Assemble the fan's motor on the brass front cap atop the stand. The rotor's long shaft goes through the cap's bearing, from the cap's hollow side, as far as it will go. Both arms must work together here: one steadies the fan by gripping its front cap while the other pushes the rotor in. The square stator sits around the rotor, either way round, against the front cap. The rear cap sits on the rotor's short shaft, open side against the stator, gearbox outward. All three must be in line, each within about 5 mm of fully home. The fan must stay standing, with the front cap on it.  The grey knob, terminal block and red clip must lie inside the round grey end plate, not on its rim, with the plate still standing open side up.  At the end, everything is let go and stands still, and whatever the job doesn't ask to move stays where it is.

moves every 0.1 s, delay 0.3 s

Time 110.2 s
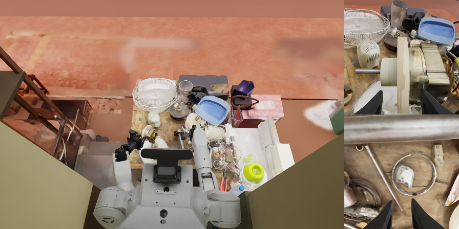C559 R533891419485599503477493597022e547820310 L451820394548544576588478457044e450825252

R486500510503496505500
R486502507502497505500e504497507
R487501505501497504500e506497506
R493501505501497503500
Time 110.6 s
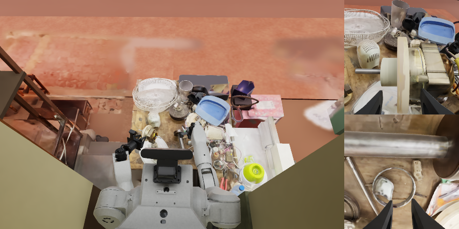C559 R530891425479598507472488595022e548818315 L451820394548544576588478457044e450825252

R498500506502498502500
R498501506501499502500
R496502504501498502500
R494501504501498502500
